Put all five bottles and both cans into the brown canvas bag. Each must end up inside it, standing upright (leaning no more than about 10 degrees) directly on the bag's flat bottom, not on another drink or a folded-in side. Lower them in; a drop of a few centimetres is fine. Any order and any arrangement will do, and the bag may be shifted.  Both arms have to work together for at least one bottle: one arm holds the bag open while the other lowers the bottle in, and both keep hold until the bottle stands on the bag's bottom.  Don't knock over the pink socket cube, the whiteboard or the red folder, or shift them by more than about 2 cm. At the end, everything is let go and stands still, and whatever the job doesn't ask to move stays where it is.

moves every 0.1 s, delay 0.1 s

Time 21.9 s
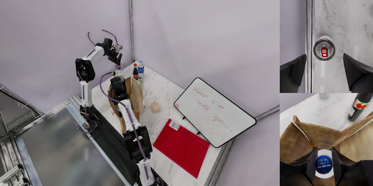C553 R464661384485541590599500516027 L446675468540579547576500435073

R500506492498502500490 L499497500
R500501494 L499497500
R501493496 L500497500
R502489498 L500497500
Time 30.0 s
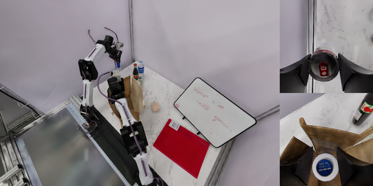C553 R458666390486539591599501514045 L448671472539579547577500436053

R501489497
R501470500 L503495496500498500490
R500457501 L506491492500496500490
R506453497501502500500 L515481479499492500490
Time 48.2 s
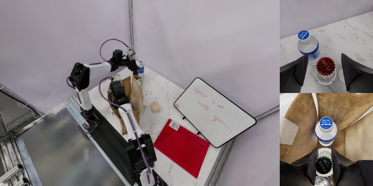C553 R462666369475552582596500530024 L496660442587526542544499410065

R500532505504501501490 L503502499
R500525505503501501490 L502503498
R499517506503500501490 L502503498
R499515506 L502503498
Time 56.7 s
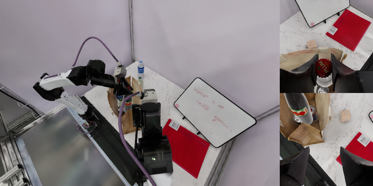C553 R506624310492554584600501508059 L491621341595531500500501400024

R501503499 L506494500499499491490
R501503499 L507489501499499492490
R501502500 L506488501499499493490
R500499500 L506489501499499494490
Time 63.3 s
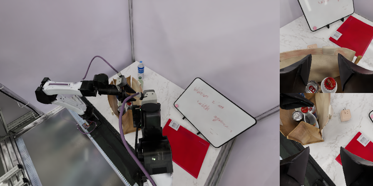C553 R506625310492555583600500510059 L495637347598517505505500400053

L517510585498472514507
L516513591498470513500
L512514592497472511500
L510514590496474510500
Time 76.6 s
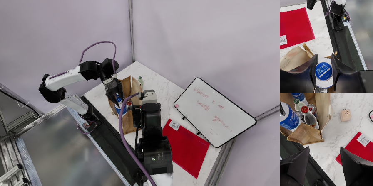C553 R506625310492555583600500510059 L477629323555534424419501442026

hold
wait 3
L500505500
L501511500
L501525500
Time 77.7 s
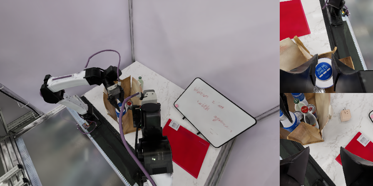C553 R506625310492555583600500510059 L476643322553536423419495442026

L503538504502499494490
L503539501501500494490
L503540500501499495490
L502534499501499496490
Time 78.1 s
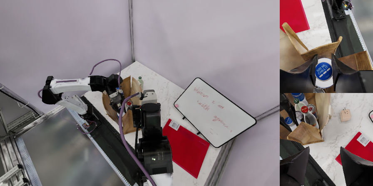C553 R506625310492555583600500510059 L477657322553536423418497442026

L502527499500499496490
L502518501500499496490
L501514501500498497490
L501506500
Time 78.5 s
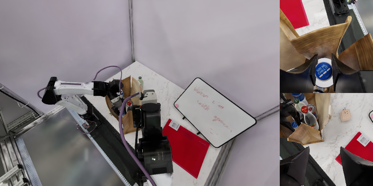C553 R506625310492555583600500510059 L477667322554535423418499442026

L500502500
L500502500
L499502501
L499502501
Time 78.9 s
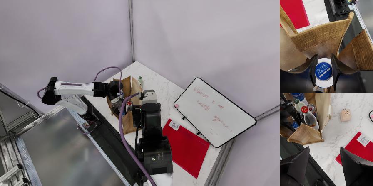C553 R506625310492555583600500510059 L477668322555534423419499442026

L499502500
L499502500
L500502501
L500502501
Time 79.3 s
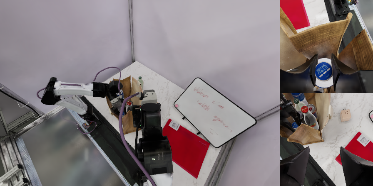C553 R506625310492555583600500510059 L477668322555533424419500441026

L500502501
L500502501
L500502501
L500502501
L500502501501500500520
L500502501501500500520
L500502501501500500519
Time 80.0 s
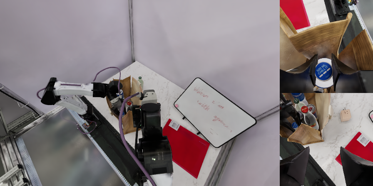C553 R506625310492555583600500510059 L477667322556532424419502441043

L499504501
L499506500500500503500
L499506500500500503500
L499506500500500503500
L499506500500500503500
L499506500500500503500
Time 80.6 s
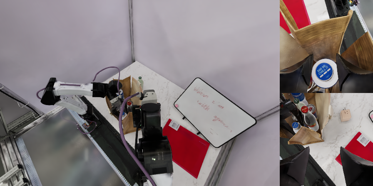C553 R506625310492555583600500510059 L477667322556532424419502441045

L499497500
L499487500
L500469501
L503452503501499499500
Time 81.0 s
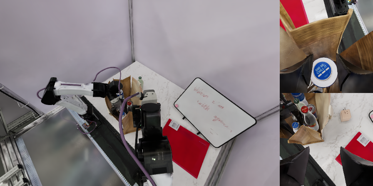C553 R506625310492555583600500510059 L477667322555534423419499441045

L510446511503495496500
L514451518504491495500
L519459529506486495500
L523462537507481495500
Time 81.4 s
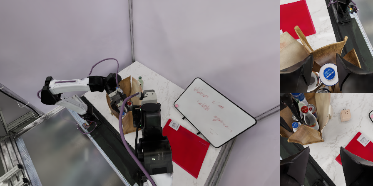C553 R506625310492555583600500510059 L480651324558532425420506440045

L527456549508476493500
L528450555509473491500
R495501504500498500500 L528442566509468489500
R489503508499496499500 L527437573508464488500
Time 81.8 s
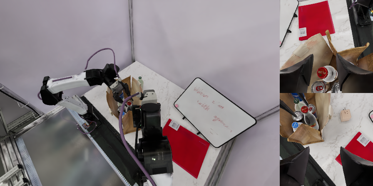C553 R506625310492555583600500510059 L488637338576531443436520426045

R473506518498490499495 L523436582505460490500
R458509528497485499495 L520435587503457490500
R442511538498480499491 L517450589496455496500
R432511543500478500495 L513466589489453502500
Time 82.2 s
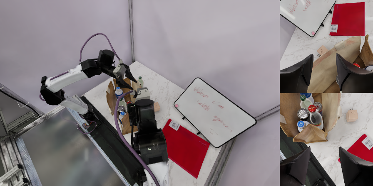C553 R498628314484559579598500519055 L494623357591528471463527411045

R426510544503477501500 L511493583482454510500
R422509543505477502500 L508515578476455516500
R424512539506479502500 L505537572474455521500
R426515536507480503500 L502549569474455524500
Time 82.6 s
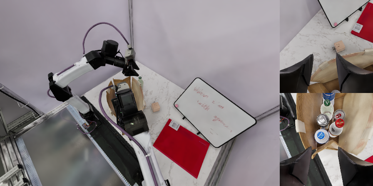C553 R476636325468563571592501540051 L500622380593537503498512401045

R442519528507485502500 L500558569478454525500
R456523522506488502500 L498562569481453526500
R474522513505493501500 L495565568485453526500
R484522508503495500500 L494565567489453524500
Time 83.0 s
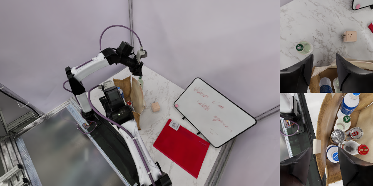C553 R460644333457560567585501553051 L504645400569568525539494408045

R489515505503496500500 L493558557494458519500
R491509504502497500500 L492548548497464513500
R492506502502497500500 L492528536501474506500
R492505501501497500500 L495511529504481501500
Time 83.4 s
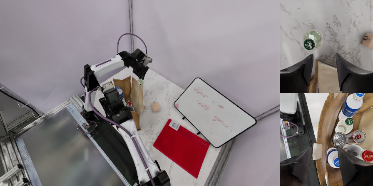C553 R459646334457559568584501554051 L504666411545583534563498422045

R493506500501497500500 L497496523505487497500
R493507499 L499492519506490497500
R494507499 L500493517505492497500
R496505499 L500493516505493497500
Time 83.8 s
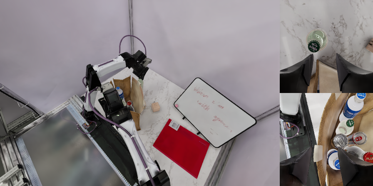C553 R457647334456559568584500555051 L503668414540584537569499427045

L500493516505493497500
L500493516505493497500
L500493514504494497500
L500494510503496497500
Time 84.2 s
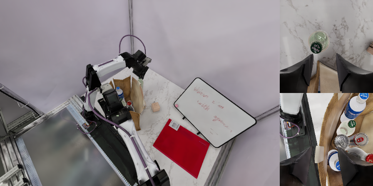C553 R457647334455558567583500556051 L503668416540583540571500430045

L501496506502498498500
L501497502
L501498499
L500499498
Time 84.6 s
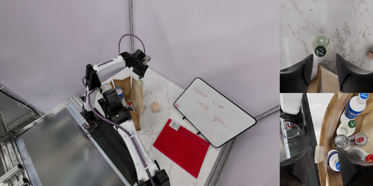C553 R457647334455558567583500556051 L503667418540581543573500432045

L500499498
L500499498
L500499498
L500499498
L500499498
L500499498
hold
L500499498
L498503500
L496507502
L495517505
L495525508
L498526510
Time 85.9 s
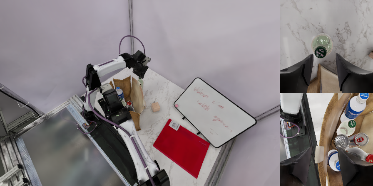C553 R457647334455558567583500556051 L502671418538582543574501432045

L503522511502501497500
L507514509503502496500
L508512507502502497500
L506506505502502497500
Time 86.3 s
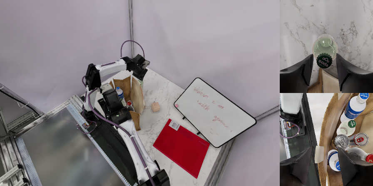C553 R457647334455558567583500556051 L502679421537582543575501433045

L504504504501502498500
L501506502
L500506501
L499506501
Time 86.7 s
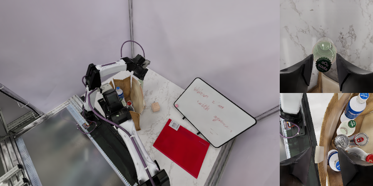C553 R457647334455558567583500556051 L503678422539580544575500433045

L499507501500502501460
L499506500500502501460
L499504500500501500466
L499504500499501500470
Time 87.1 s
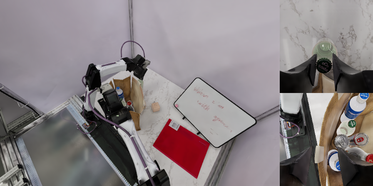C553 R457647334455558567583500556051 L503679422540580544574501432030

L498504499499500501470
L498505499498500501471
L497501498498499502472
L496496497498499502474
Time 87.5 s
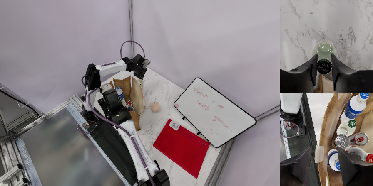C553 R457648334455558567583500556051 L504678423542579545573500432026

L496484497498499502475
L496472497498499502475
L497460497
L499448499
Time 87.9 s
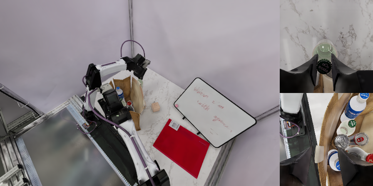C553 R457648334455558567583500556051 L503678422539582542573501432025

L502444501502499497490
L504444503504499494490
L503455502505499494490
L502468501504499495490
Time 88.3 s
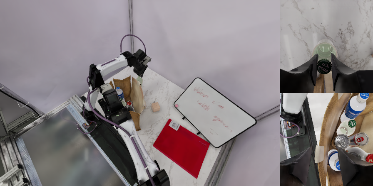C553 R457648334455558567583500556051 L503670421537584540573501431025

L502475501503499496490
L504474503504499495490
L506472504505499493490
L507469505506499492490
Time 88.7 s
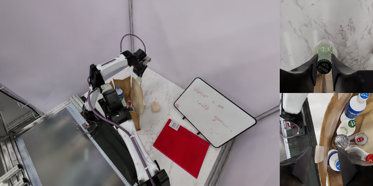C553 R457648334455558567583500556051 L501670420534586538573502431025

L507469505506499492490
L507471505506499493490
L504478503504499494490
L501487501503499497490
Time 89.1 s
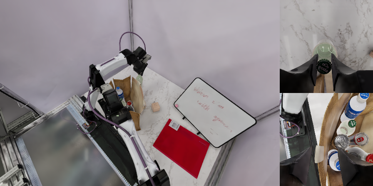C553 R457648334455558567583500556051 L503665422538583541573501431025

L499494499
L499495499
L499494500
L499495500
L499496500
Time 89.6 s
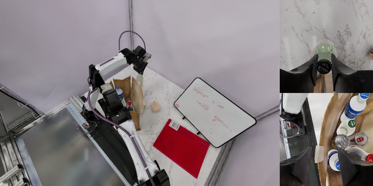C553 R457648334455558567583500556051 L503664422539582542573500432025

hold
hold
L500504501
L501505501
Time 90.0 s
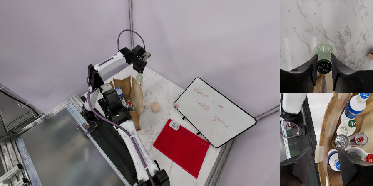C553 R457648334455559567583500556051 L503662422540581544574500432025

L501504501
L501502501
L501502501
L501502500
L501502500
L500502500
hold
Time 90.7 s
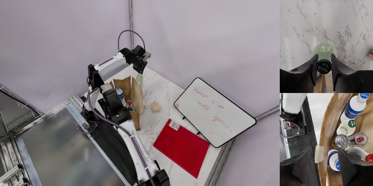C553 R457648334455559567583500556051 L503662422539581544574500432025

R500503500
R499507500 L500502500
R497516500 L500502500
R495520501502500501500
R493520502504499502500
R492517504506500504500
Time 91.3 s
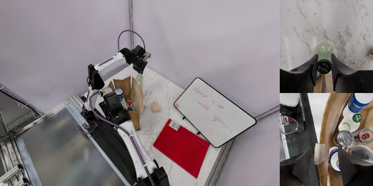C553 R456657333456563564582501557051 L503662422539581544574501432025

R493505506508500505500
R493498506509500505500
R496500504505501503500
R498502503
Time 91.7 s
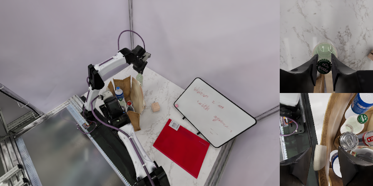C553 R455660333453558567582500558051 L503662422539581544574501432025

R500503502500501500489 L500495497500502499490
R502504501499501500489 L500488495501503498490
R502504500499501500480 L499468487504507496490
R502504500499501499487 L499447480507511493490
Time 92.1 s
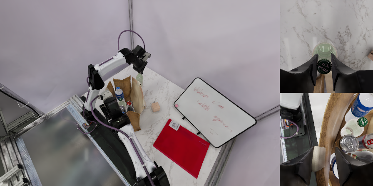C553 R454660334452556568582500558039 L503662422539581544574501432025

R502504500499501499477 L496420470511515488490
R502504500499501499485 L494396460514518483490
R502504500499501499476 L491382453516519478490
R502505500499501499482 L489379450517519476490
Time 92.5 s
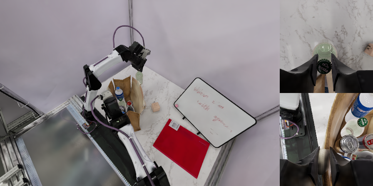C553 R454660334452556568582500558018 L502648417549575545567501426025

R500505499499501499483 L483389445515520477490
R498505499499501499483 L479401442514520480490
R495505498 L473423435510523485490
R492506497 L468437428507525490490
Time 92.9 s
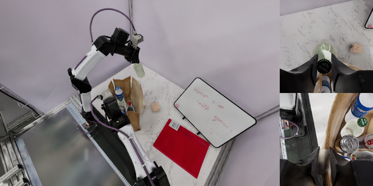C553 R454660334453556568582500557018 L496616402570555546555500416025

R490506497 L465464425502528498490
R489506497 L464486424498529504490
R491506497 L473516437493526512490
R493506498 L480539449490523519490
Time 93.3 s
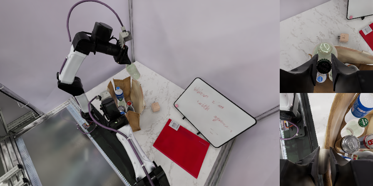C553 R452660333454555569583498556017 L485605381580552530535500406025

R495506498 L495560475490516525490
R495506498 L507574497491510529490
R495506498 L512571510495506525490
R495506498 L515564517497503520490
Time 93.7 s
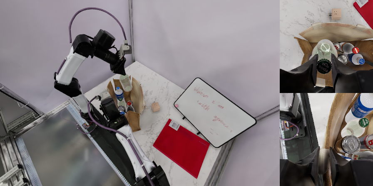C553 R452660333454555569583499556017 L479619373568571515524498403025

R495506498 L513547515500502512490
R497506499 L513528511501502505490
R498505499 L513512509
R499505499 L510502506502502498490
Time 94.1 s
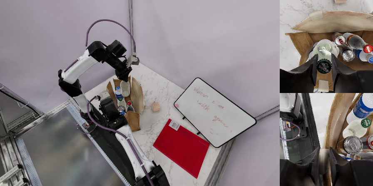C553 R451660333453555569583500556017 L481634376556582512523499403025

R500505499 L507500504
R500505499 L505501503
R500505499 L503502502
R500505499 L503502501
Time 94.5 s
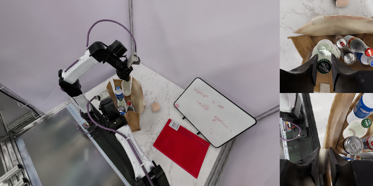C553 R451660333453555569583500556017 L482634377558581514523500403025

R500505499 L503502501
R500505499 L503502501
R501505499 L503502500
R501505499 L503502500
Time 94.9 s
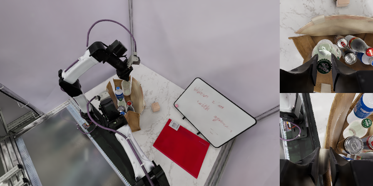C553 R450660333453555569583500556017 L482634377558581514522501402025

R501505500 L503502499
R501505500 L503502499
R501505500 L503502499
R501505500 L502502499
